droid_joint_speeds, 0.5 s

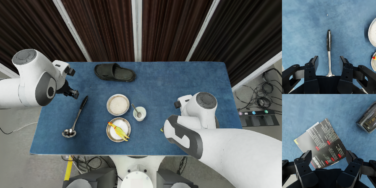R joints -13 -3 11 -162 1 156 -66, 353 -263 81, -5 0 -100, 31 -95 -2, 72. L joints -27 -4 34 -143 4 139 -24, 462 311 179, 0 0 -100, -29 -96 0, 45. Camera 194 -50 893, 37 1 -93, 3 -100 0

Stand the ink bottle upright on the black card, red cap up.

[-0.06, 0.44, -0.12, 0.74, -0.04, -0.64, 0.45, 0.15, 0.00, 0.00, 0.00, 0.00, 0.00, 0.00, 0.00, 0.47]
